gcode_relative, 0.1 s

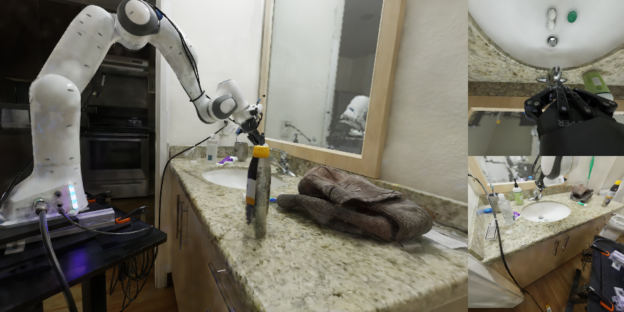R 682 -314 111, 48 -31 -82, 52 85 -1, 0. Camera -241 -822 242, 80 58 -15, 59 -80 5

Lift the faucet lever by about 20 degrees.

G91 G1 X4.5 Y-2.9 Z0.0 A0.0 B0.0 C0.0 S0.1
